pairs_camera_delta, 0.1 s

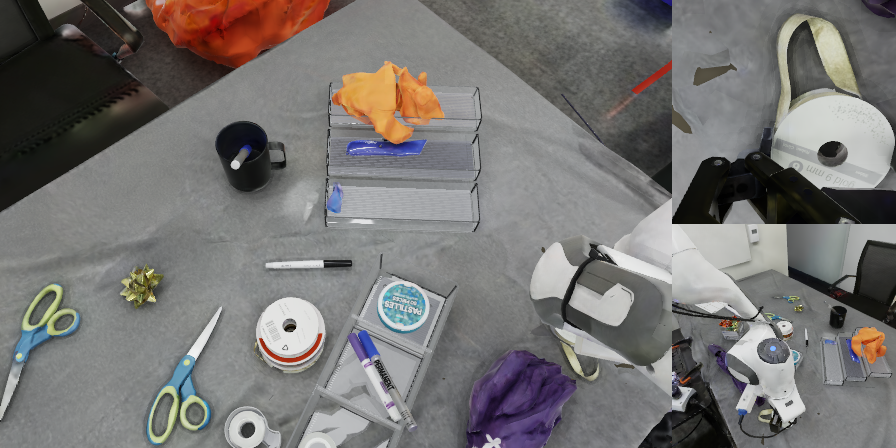R 363 151 816, -1 46 89, -97 -21 10, 82. Camera 804, 0 -45 -89

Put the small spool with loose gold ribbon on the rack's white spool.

position x=+0 y=-1 z=-3 rotation rx=+0.1 ry=+0.1 rz=+0.0 grip=-40
